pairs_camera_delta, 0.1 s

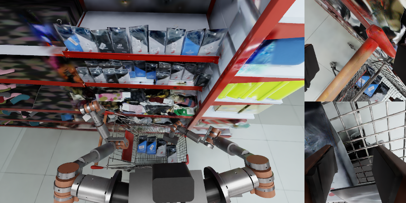R 175 418 1388, -1 64 77, 93 29 -23, 34. L -418 106 1091, -4 20 98, 76 -64 16, 72. Camera 1538, 0 -48 -88

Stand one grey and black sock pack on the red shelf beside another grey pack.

R: position x=-9 y=-4 z=-10 rotation rx=-4.4 ry=+0.3 rz=+0.3 grip=+13 | L: position x=+0 y=+0 z=+0 rotation rx=+0.0 ry=-0.1 rz=+0.0
